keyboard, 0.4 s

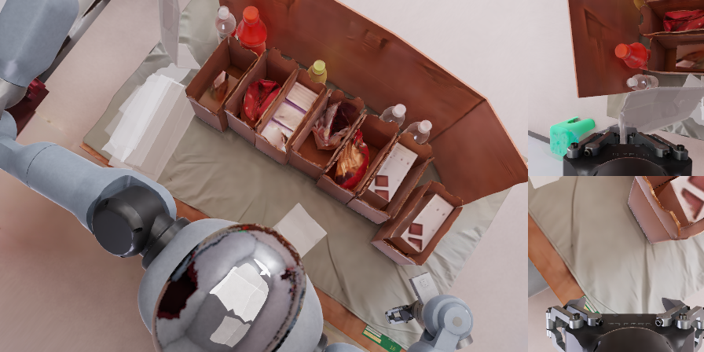R 377 1296 -100, 0 100 1, 93 0 36, 103. L -240 960 654, 27 86 44, -44 52 -74, 8. Camera 1472, 0 98 19, 100 0 0

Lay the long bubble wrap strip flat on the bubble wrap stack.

L> a14 f70 w31 k1 q3 j1 x8
